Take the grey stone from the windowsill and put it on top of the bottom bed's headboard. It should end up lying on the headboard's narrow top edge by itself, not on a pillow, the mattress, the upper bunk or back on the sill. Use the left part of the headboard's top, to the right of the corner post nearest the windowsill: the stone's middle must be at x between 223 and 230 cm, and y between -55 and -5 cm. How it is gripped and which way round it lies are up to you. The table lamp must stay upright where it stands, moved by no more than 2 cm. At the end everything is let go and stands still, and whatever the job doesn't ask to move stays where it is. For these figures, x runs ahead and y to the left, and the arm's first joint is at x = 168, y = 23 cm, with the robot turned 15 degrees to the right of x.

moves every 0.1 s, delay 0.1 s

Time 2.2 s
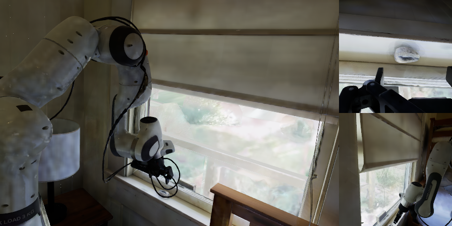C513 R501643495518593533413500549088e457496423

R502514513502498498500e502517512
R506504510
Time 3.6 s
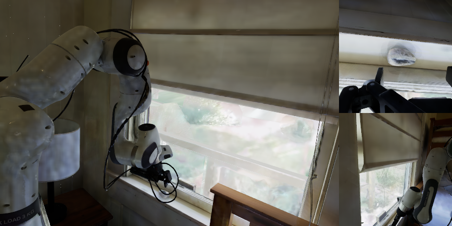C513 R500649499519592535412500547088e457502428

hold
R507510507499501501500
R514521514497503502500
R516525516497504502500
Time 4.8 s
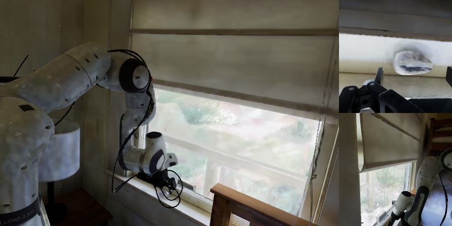C513 R508663506519594530414501552088e461516433

R502512505
R501512505
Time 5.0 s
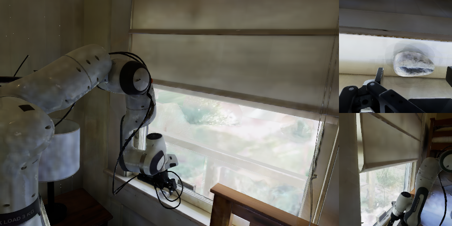C513 R508664507519593530414501552088e461518433

R501512505
R501510505
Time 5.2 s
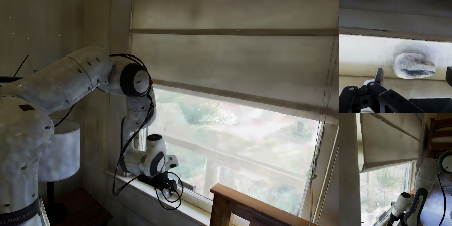C513 R509666508519594530414501552088e461519434

R500507504
R500504503
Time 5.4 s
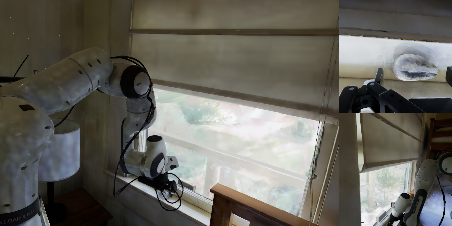C513 R509667508519593530414501552088e461521434

R499502502
R499501501
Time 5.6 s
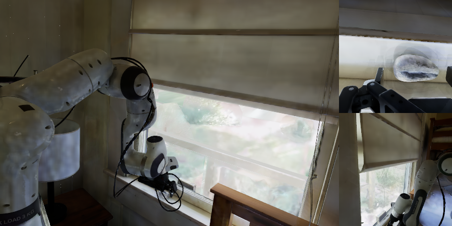C513 R509667508519593530414501552088e461521434

R498501501
R498501501
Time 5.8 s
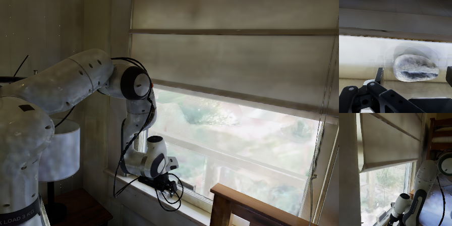C513 R509667509519594529415501553088e461521434

hold
hold
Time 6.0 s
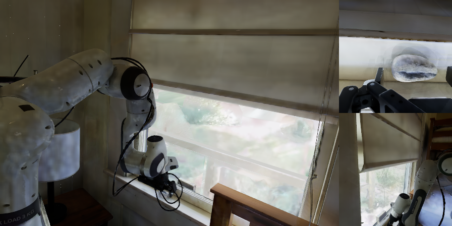C513 R509668509519594529416500554088e461521434

R501500498
R501500498
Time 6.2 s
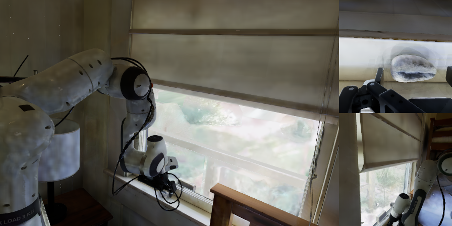C513 R508668509518594529416500554088e461521434

hold
hold
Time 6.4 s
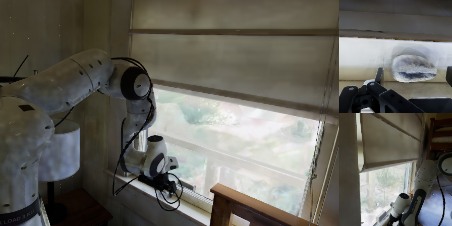C513 R509668509518594529416500554088e461521434

hold
hold
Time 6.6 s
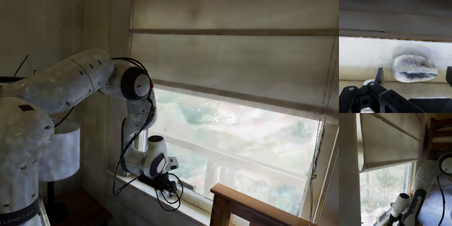C513 R509668509518594529415500553088e462521434

hold
hold
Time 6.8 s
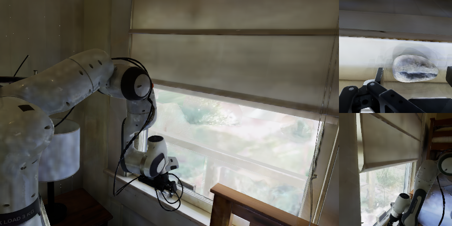C513 R509668509518594529415500553088e462521434

hold
R500500500500500500460
R500500500500500500460
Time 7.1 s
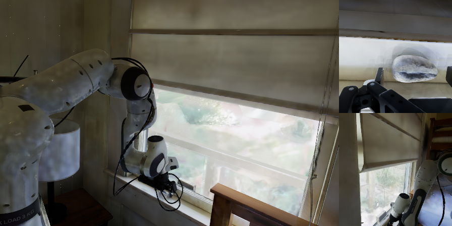C513 R509668509518594529415500553087e462521434

R500500500500500500460
R500500500500500500460
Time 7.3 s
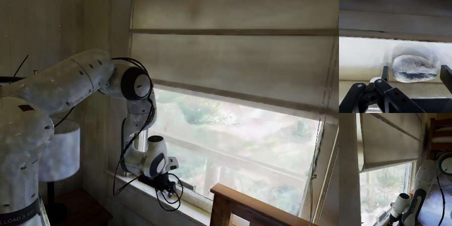C513 R509668509518594529415500553070e462521434

R500500500500500500460
R500500499500500500460
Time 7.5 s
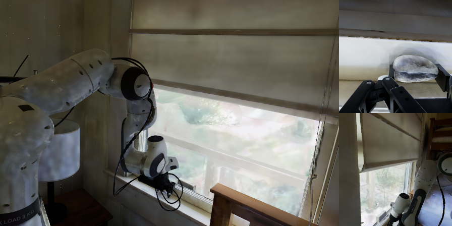C513 R509668509518594529415500553059e462521434

R500500499500500500460
R500500499500500500460
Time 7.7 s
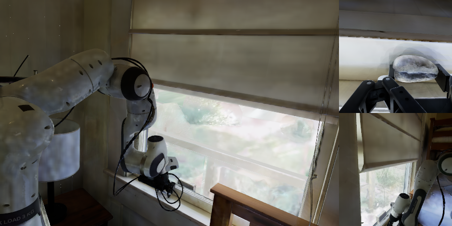C513 R509668509518594529415500553059e462521434

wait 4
R498482493
R496463487
R498442477
